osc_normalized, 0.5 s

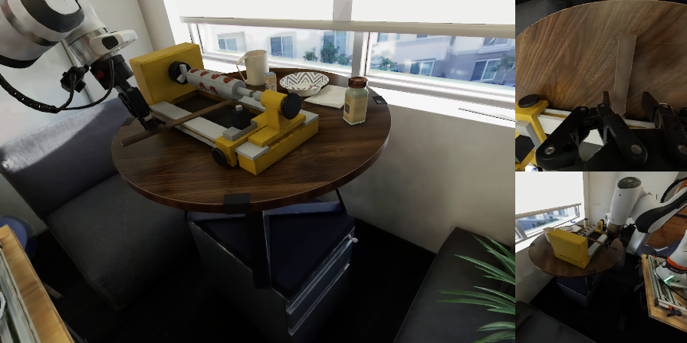R 473 54 63, 12 -34 -93, 17 93 -31, 48. Camera 218 -588 370, 54 59 -60, 67 -73 -11

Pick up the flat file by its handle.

[-0.075, 0.012, -0.014, -0.516, -0.036, 0.114, -0.09]
